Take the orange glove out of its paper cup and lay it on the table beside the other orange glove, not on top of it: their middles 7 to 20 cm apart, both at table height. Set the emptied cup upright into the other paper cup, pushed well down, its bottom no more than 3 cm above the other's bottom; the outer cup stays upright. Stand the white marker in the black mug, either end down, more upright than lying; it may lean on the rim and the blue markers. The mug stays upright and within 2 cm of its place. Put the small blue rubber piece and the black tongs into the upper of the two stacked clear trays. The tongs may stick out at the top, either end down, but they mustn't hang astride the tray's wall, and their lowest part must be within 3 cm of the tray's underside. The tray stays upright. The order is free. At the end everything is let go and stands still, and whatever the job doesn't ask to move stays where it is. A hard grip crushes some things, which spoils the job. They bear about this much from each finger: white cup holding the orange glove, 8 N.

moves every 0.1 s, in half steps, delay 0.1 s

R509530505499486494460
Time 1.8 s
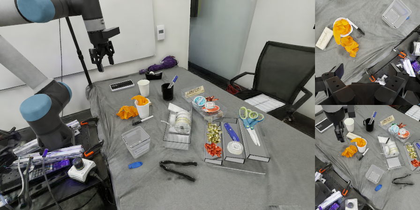C535 R437565424501600500473500404085

R519562509496472488460
R536612515496458482460
R551652519497448478490
R561682516498440470460
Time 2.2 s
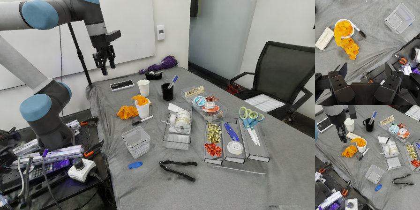C535 R441573425507600499484501401058

R566700509499434464472
R565710503502424455485
R564716499507416449485
R556706496511416446500
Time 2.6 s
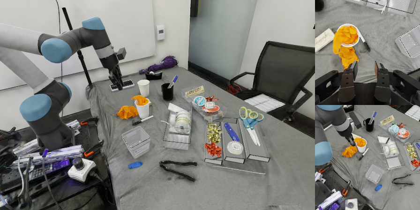C535 R450597426523597504513501401030

R550692495515416447500
R536656497514430456500
R524624497513442464500
R512582498509462477500
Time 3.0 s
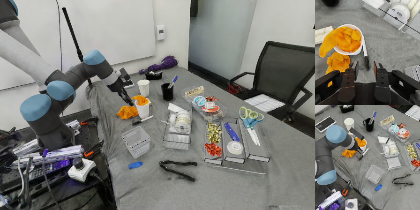C535 R457618426539590520545501411030

R504550499506478487500
R498528500503488494500
R496516501502494498500
R496510501
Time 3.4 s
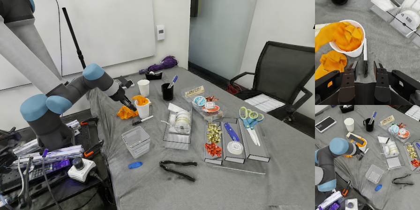C535 R458624425542587526554499416030

R494508501
R496506501
R496504501
hold
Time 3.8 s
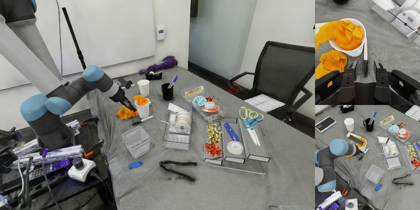C535 R458625425542587527554500416030

hold
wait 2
R500526500
R498554502500502500500
R498588502
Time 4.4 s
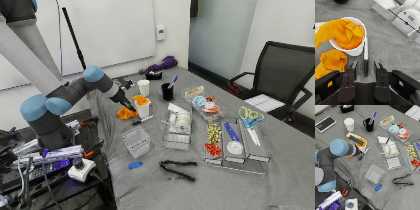C535 R458626425542587527554500416030

R497612505500504500500
R497620505
R495618505
R495598505
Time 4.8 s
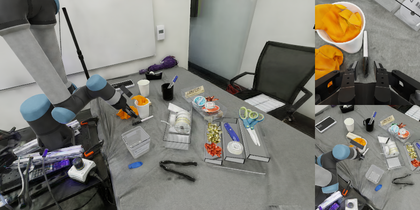C535 R458640426542587526553500415030

R495580505
R497552505
R496532503
R498518502
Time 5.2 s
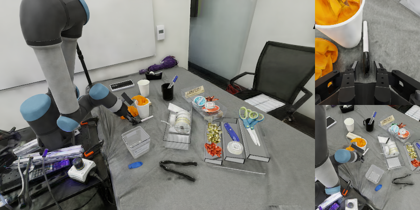C535 R457649426542587526552500415030

R500508502
R500504502
hold
hold
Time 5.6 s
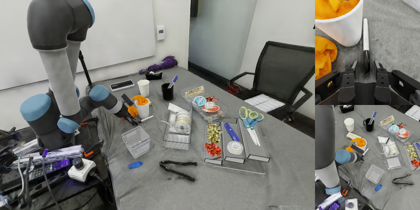C535 R457650426542587526552500415030

hold
hold
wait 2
R502500500500500500470
R500500500500500500470
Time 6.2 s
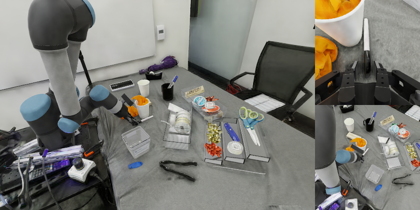C535 R457650426542587526553500415030

R500500500500500500470
hold
R507474489500502500483
R513446478500502500485
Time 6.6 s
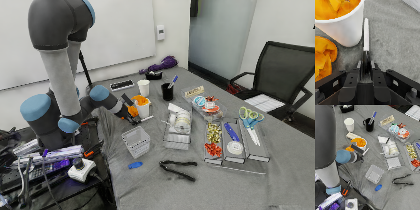C535 R457650426542587526553500415015

R529404474494514513485
R543370472487526524485
R558342480480544543490
R565320489474558558490
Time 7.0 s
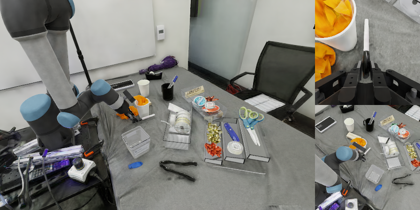C535 R461639423538590521547501412015

R572312510475572568490
R579306529476582576490
R585310561482594577490
R591316590488602576490
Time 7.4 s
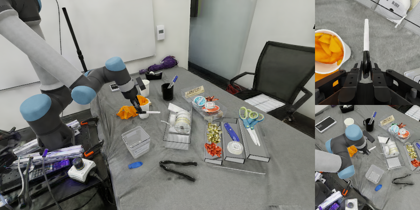C535 R470623424517598507523503403015

R596336622496608571490
R597360648501610564490
R596388664506604560490
R595412673512598555490
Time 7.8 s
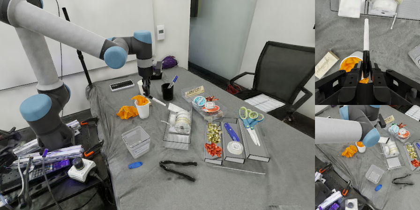C535 R482604438491599505478502403015

R595430679520590554490
R596442683526584553490
R598452684534574554490
R599458686538568555490
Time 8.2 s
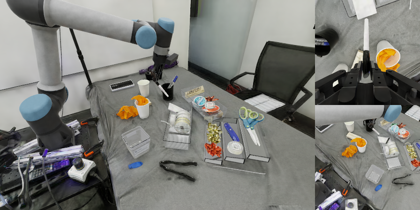C535 R494595460473594520443501418015

R593466675541556551490
R589472663543548547490
R573480631537538537490
R559486605532530530490
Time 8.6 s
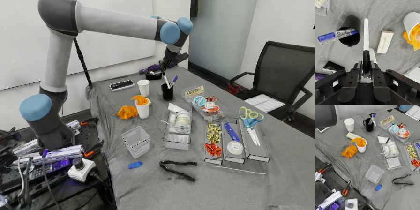C535 R505591480462582543425501433015

R540492569521520519490
R524496543514512512490
R513498522507506507490
R506500511
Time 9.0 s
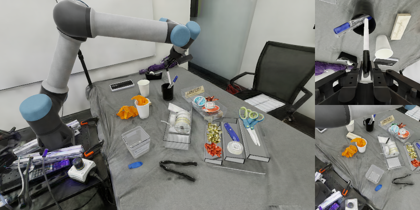C535 R510590489460575553420500440015

R503502506
R501502504
hold
hold
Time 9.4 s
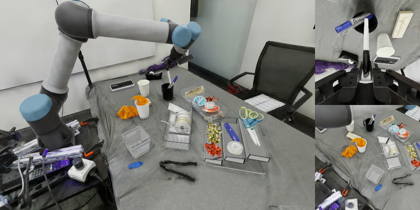C535 R510590489460574554420500440015

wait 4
R507508491513500508490
R512516482525500519490
R517526475534500526490
R522532471538500529490
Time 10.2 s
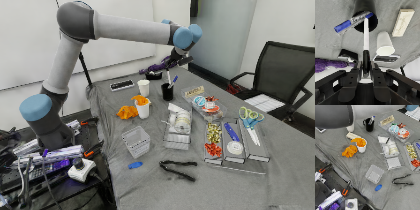C535 R510592488455567559420500440015

R519550475532500524490
R515568480525502517490
R510586486516502510490
R507598491509502505490
